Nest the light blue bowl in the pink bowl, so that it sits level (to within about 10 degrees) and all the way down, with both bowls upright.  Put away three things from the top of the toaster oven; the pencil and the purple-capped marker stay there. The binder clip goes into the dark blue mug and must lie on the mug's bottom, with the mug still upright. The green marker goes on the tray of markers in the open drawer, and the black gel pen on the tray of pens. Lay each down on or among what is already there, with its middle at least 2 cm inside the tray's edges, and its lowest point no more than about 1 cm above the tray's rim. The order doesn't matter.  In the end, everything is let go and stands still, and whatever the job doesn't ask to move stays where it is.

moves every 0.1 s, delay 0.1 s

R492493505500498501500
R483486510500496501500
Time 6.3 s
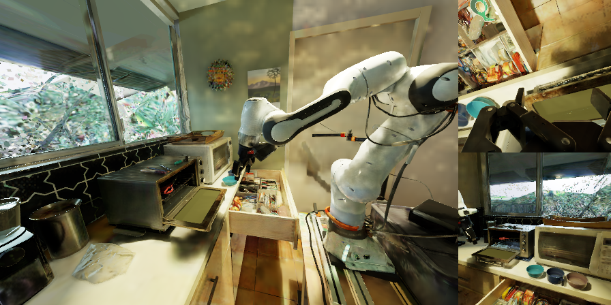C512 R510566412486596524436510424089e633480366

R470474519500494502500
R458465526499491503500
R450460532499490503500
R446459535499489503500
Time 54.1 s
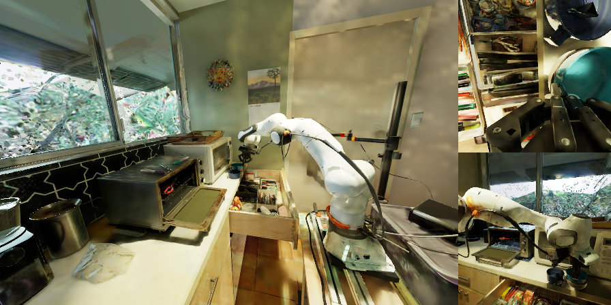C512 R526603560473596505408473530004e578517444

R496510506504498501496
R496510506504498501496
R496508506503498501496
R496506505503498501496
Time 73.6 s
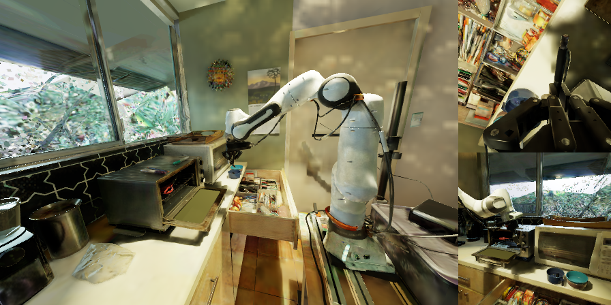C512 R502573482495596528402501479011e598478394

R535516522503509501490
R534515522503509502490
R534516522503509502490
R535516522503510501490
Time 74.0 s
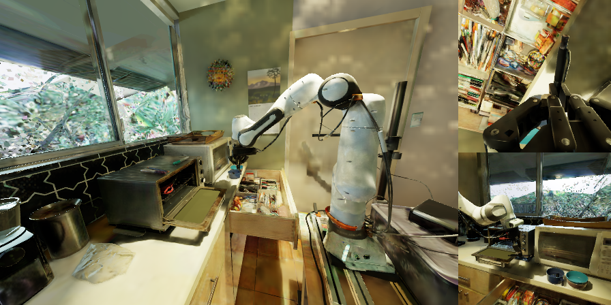C512 R513582486496596528401500486011e599478394

R534516522503510501490
R533516523503510501490
R533516524503509501490
R532517525504509500490
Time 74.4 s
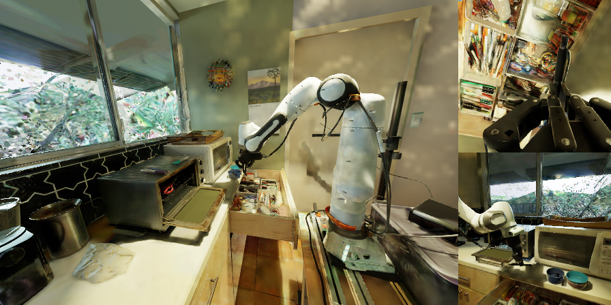C512 R524590490499596529400500494011e600478395

R532518526504509500490
R531520527503509500490
R530521527503509500490
R530522529503510500490
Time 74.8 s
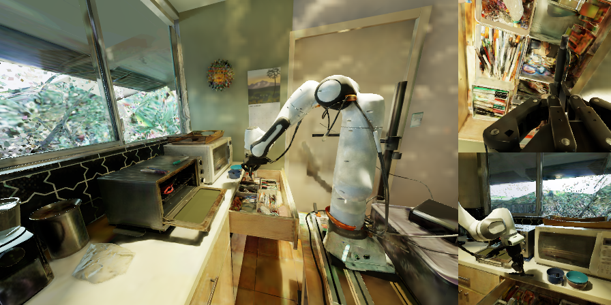C512 R534598494501596529400500502011e601479397

R530523530503510500490
R530522530503509500490
R530523530503509500490
R531524531503509499490
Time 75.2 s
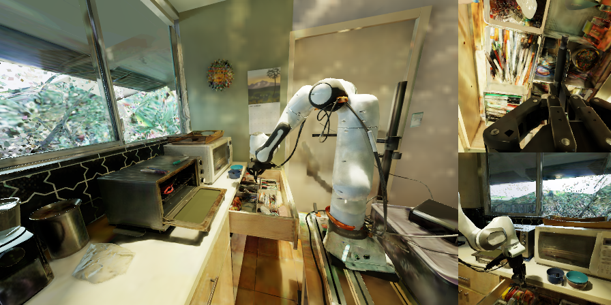C512 R544607498503596530400500510011e599480401

R530523530503509499490
R529526531503509499490
R527528531503509499490
R526529531503509499490
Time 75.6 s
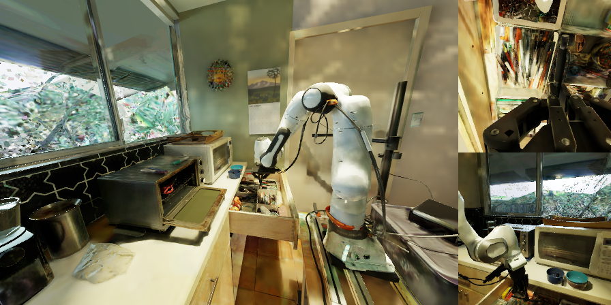C512 R554617502505595529402500518011e595482407

R524532531503508499490
R522534531504507499490
R520535531504506499490
R517538530503504499490
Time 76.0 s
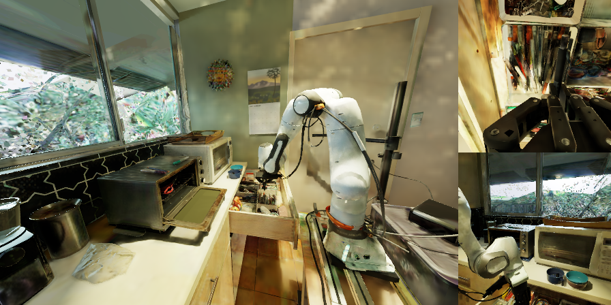C512 R562628506507595529403500524011e591486414

R514540531503503499490
R511539533503502498490
R508538533503502498490
R504534532503501498490
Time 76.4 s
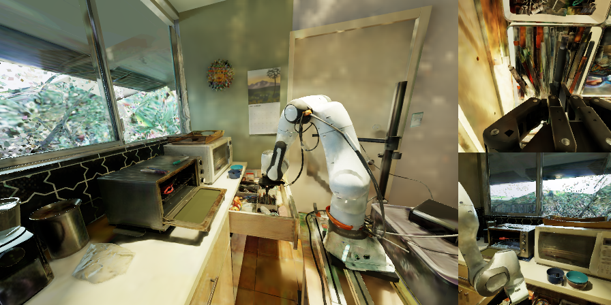C512 R567640508508595529403500526011e585492422

R502529531503501499490
R500524530503501499490
R499518528503501499490
R497513526503501499490
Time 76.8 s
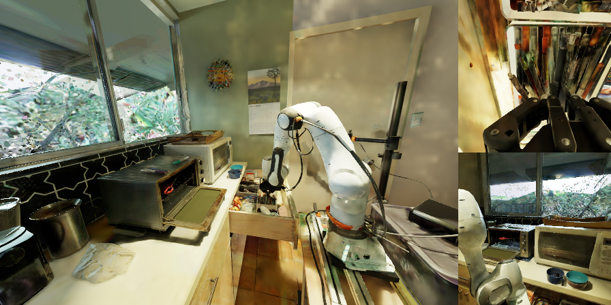C512 R569649510508595529403501525011e581498428

R496510525503501500490
R496508524503502500490
R497505523503502500490
R497505523503502500490
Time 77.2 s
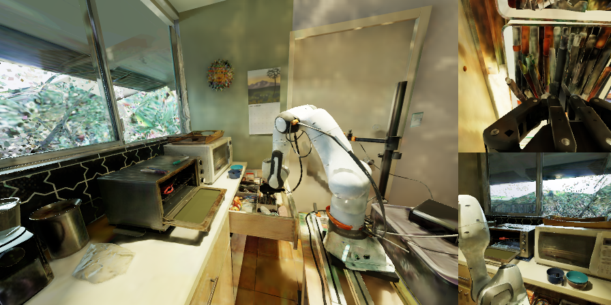C512 R569653511508595529403501525011e579502431

R497505523503501500490
R497505523
R498505523
R497503522
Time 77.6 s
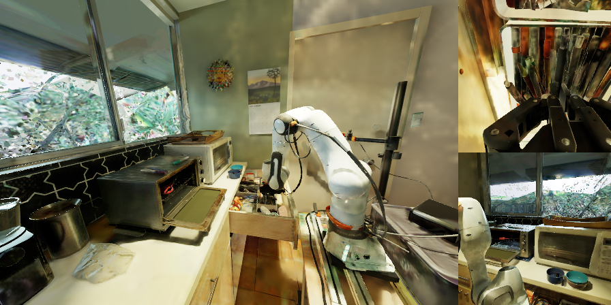C512 R569655511508595530403500525011e578503432

R497501522
R496499522
R496498521
R496498521
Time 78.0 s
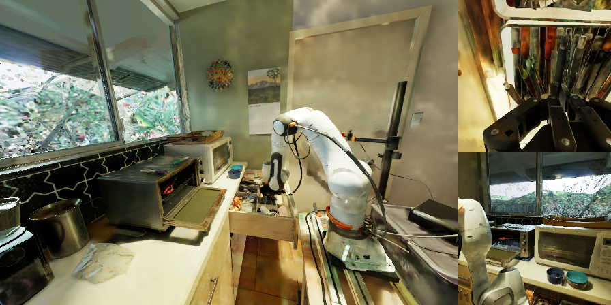C512 R569656511508595530403500525011e578504433

R496498521
R497499518
R499500512
R500501506
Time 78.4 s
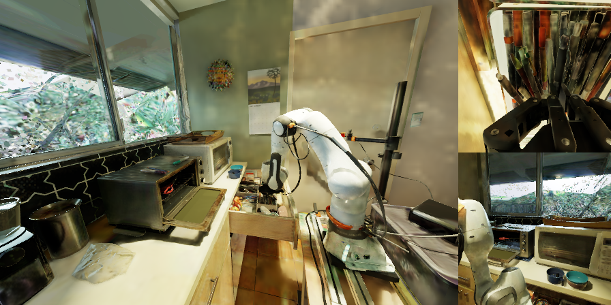C512 R568655516508594532403499526011e577505434

hold
hold
R501498498
R501498498
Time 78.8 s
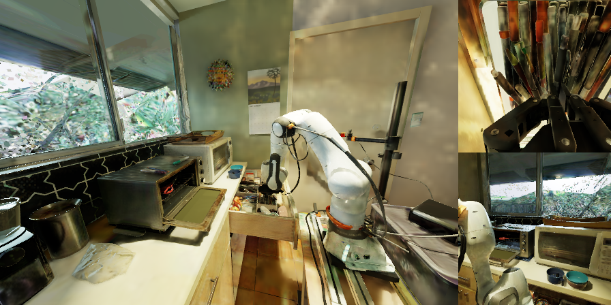C512 R568656517508594532403499526011e577506434

R501498498
R500498498
R500497498
R500497498
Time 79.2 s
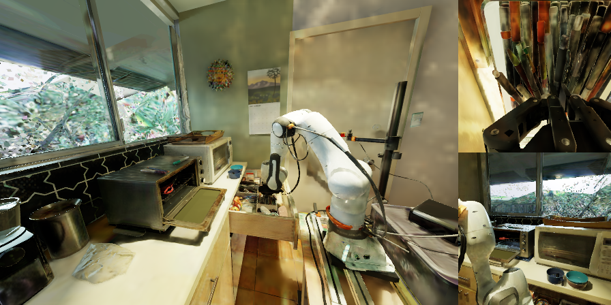C512 R568656517509594532404500526011e577506434

R500497498
R499497498
R499497498500500500514
R500498498500500500512
R500499498500500500512
R500500497
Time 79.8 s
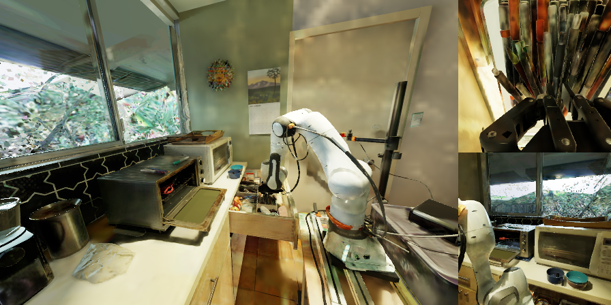C512 R568655517509594532403500526023e577506434

R501500497
R501500498
R502500499
hold
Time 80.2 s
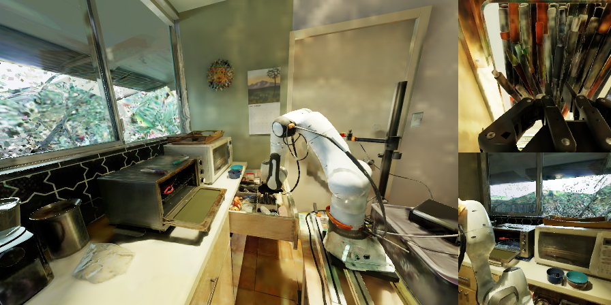C512 R568655516509594532403500526023e577506434

hold
hold
hold
R499489499
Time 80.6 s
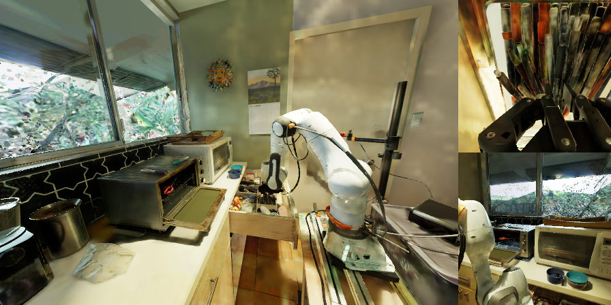C512 R568655516509594532404500526023e577505433

R499478498
R498459496
R498443493
R494432489
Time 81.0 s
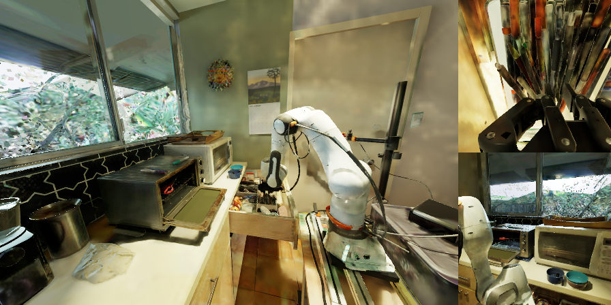C512 R567648517509594532404499528023e580500429

R491426485
R484427481
R479430478498497500500
R471436476498497500500
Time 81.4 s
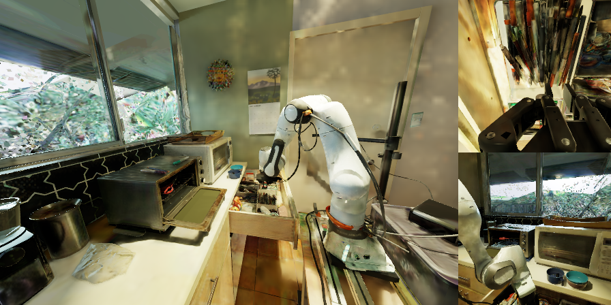C512 R562626514509594532404499529023e588488417

R466441475498497501500
R458448473498498502500
R454453473499498502500
R451456474499499502500
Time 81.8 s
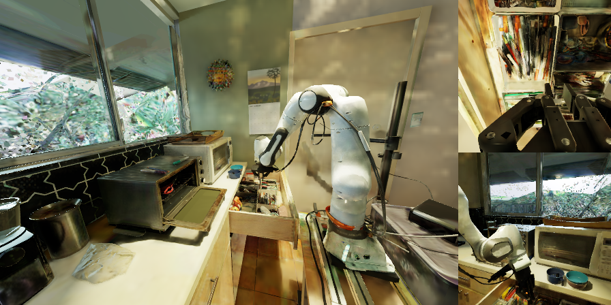C512 R552611507507595531404499527023e595482406

R450457476
R449456479500500502500
R448455482
R447455483500501502500
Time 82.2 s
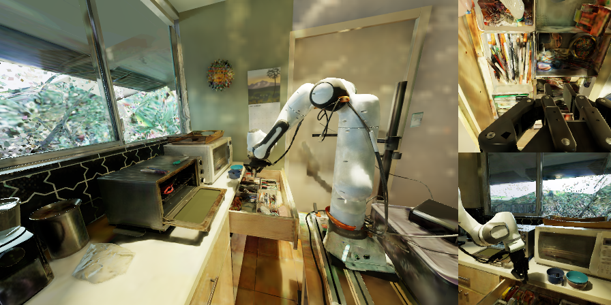C512 R536597496504595530403496525023e600479398

R447455483
R446455484499501502500
R445456484
R445456484500501502500
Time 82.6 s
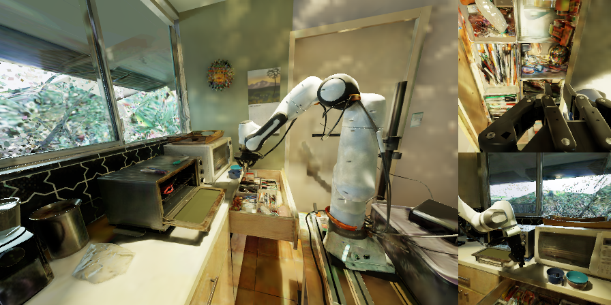C512 R520584489501596529403494525023e601478395

R444456485
R444457484500501502500
R443457485
R441459485499501501500
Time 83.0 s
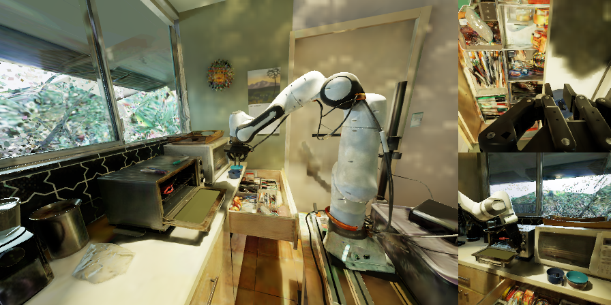C512 R507572482499596529403492525023e599478393

R439461486499501501500
R441469488
R443476491500501501500
R447481494
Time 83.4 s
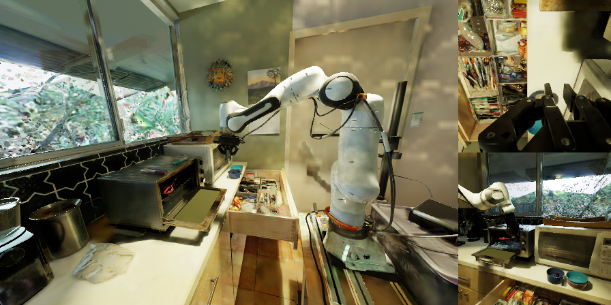C512 R491558473497596528403490524023e595479393

R449484494499502501500
R448484494
R448484493
R447485492499502501500
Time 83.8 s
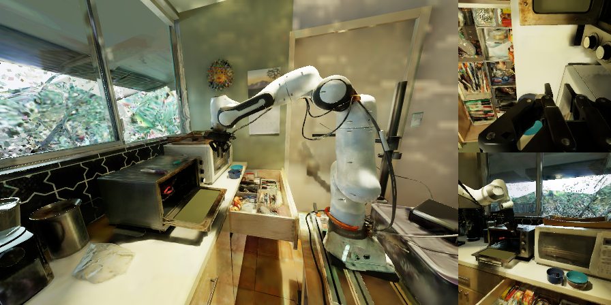C512 R480552468496596527404489524023e589481394

R445487491
R446489491
R445490491499501501500
R444491490
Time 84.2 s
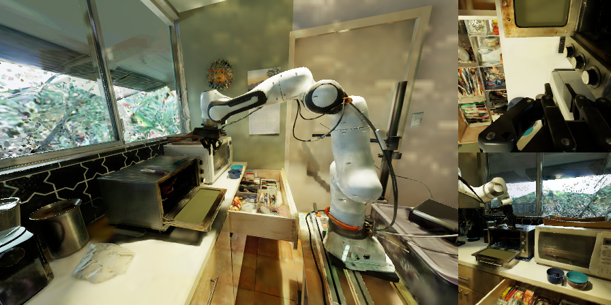C512 R468547462495596527404488524023e581484395

R444492491499501502500
R443494490
R442495489
R444497490
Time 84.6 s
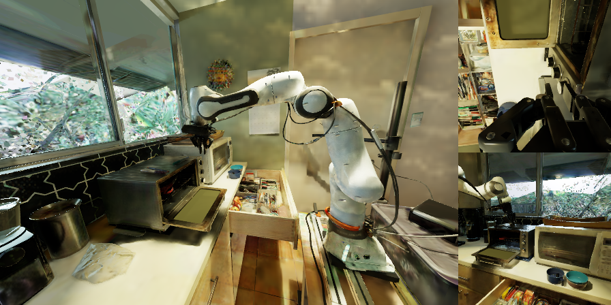C512 R455543456493596526404487523023e573488397

R455500496
R459501499499502502500
R463502501500502502500
R465501501500502502500
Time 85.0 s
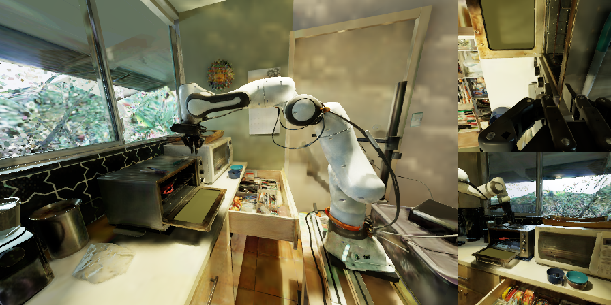C512 R447542452493596526404487523023e565493398

R468502500
R471503501
R474504502
R476504504
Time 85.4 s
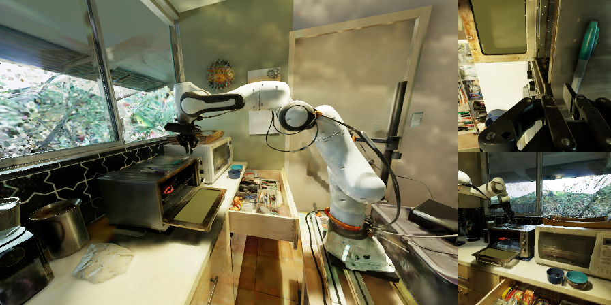C512 R440541449492596526404486523023e559499398

R478504504
R481505506
R481505506
R481505505499502502500
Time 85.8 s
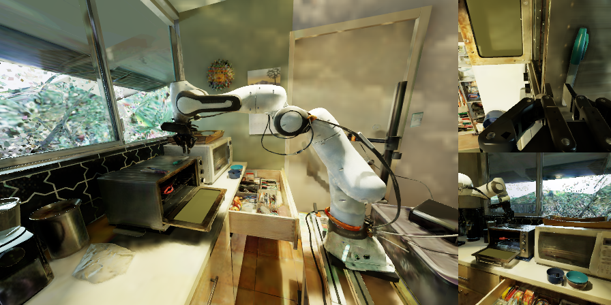C512 R438540448492596526404486523023e555503399

R482506505
R485507506
R487507506
R489507507
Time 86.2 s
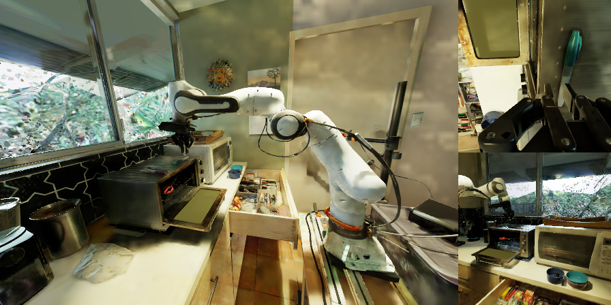C512 R436540448492596525404486523023e552506399

R490507506
R491507506
R491506506
R493502506
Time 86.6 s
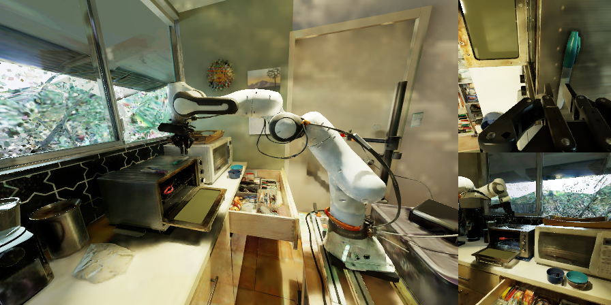C512 R434542448493597525404486524023e550508400

R496498505
R498495502
R500494500
R501496498
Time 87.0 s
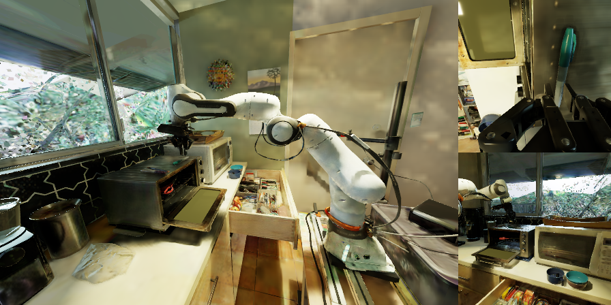C512 R433542450491596525404485525023e549510401

R501499498
R501501499
R502502499
R502502499
R502502499
R502501499
hold
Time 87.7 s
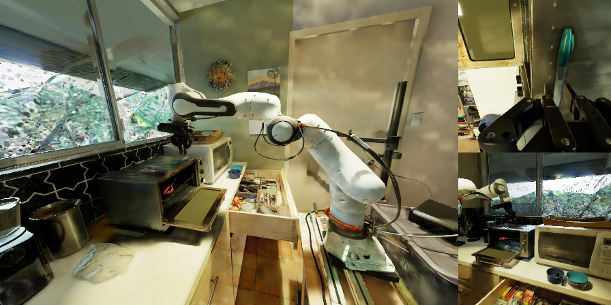C512 R433542450491597525404485525023e549510401

hold
hold
hold
R501498500
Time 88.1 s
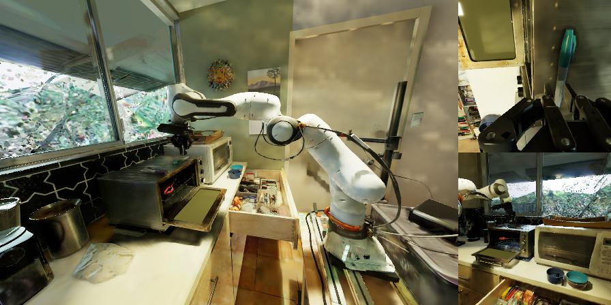C512 R433542449491597525404485525023e549510401

hold
hold
hold
R498500501
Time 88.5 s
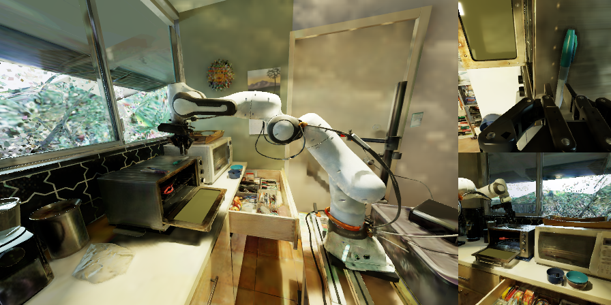C512 R434541449492597525404485525023e550509400

R498501501
R498500501
hold
hold
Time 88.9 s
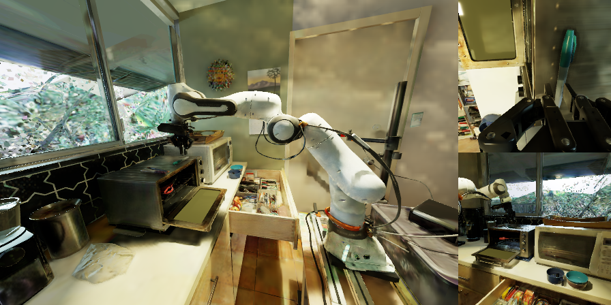C512 R433542449491597525404485525023e549509400

hold
R491507503
R485513504500501502500
R483514504e483526504
R483518505e484525505
R484518505
R486516505
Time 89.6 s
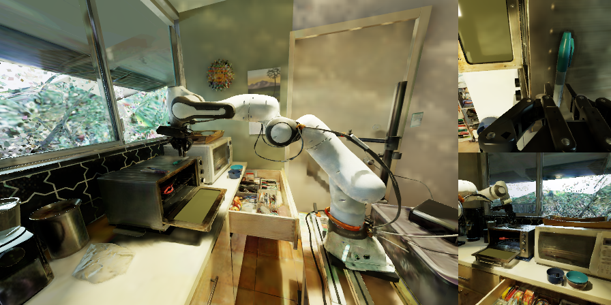C512 R431546450491596525405484526023e548512401

R488512505
R490510505
R492509506
R493509506
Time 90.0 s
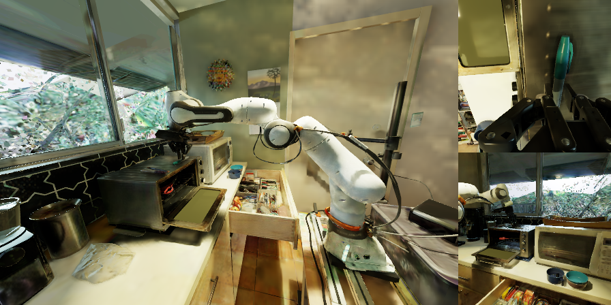C512 R429550450491596525405484526023e547514401

R494508506
R496509506
R496510506
R497509505
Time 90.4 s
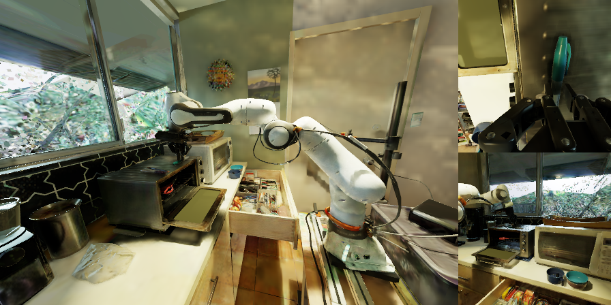C512 R428551451490596525405483526023e546514401

R498507504
R498505503
R499504503
R499503503
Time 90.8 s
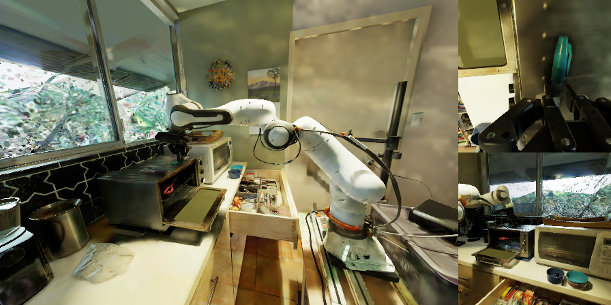C512 R427552451490596525405483526023e546514402

R499503503
R499503503
R499502502
R499502501
R499502501
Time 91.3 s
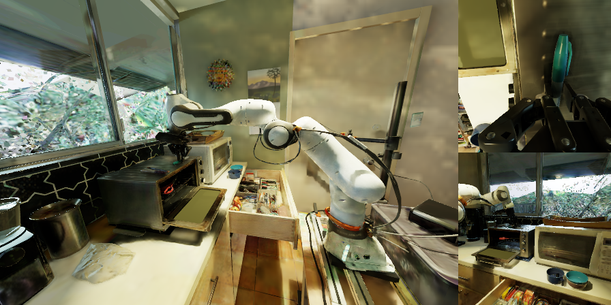C512 R427552452490596524405483526023e546514402

R499502500
hold
hold
hold
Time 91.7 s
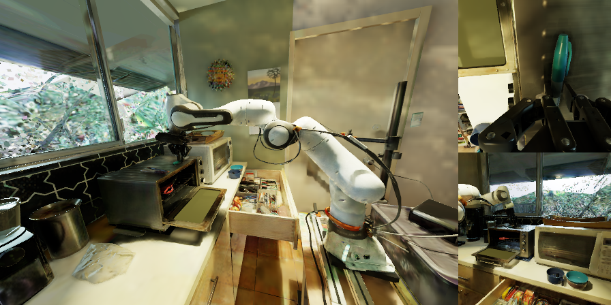C512 R427552452490596525405483526023e546514402

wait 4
R499502500499500500477
R499502500499500500477
R499501500499500500480
R500498500499500500486
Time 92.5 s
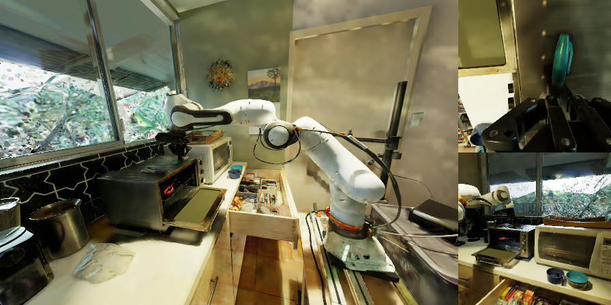C512 R427553452490596525405483526014e546514402

R500498500499500500486
R500498500499500500486
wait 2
R501498499
R502498499
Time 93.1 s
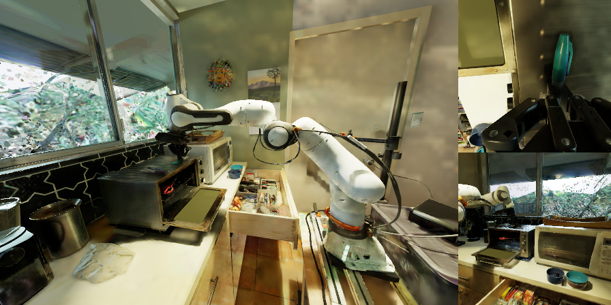C512 R427553452489596525405483526014e546515402

R502498498
R503498498
R503498498
R502498498
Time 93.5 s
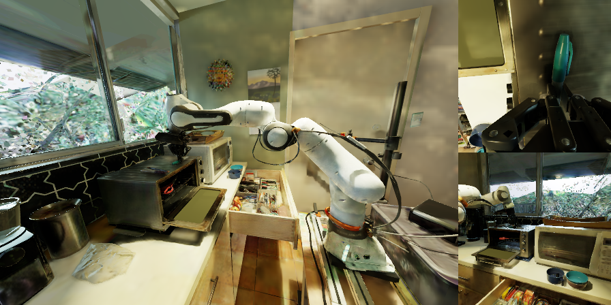C512 R427553452490596525405483526014e546516403

R502498498
R501498498
hold
hold
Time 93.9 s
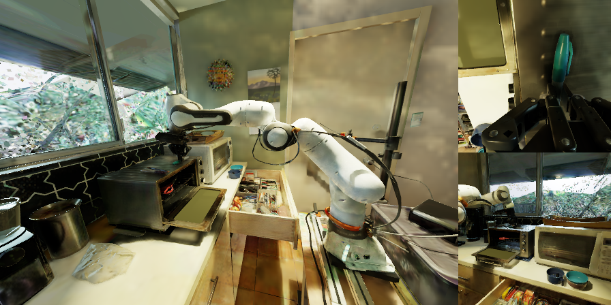C512 R427552452490597524405484526014e546516403

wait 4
R503489500
R506479499
R520468503e517475498
R532461507e530459497
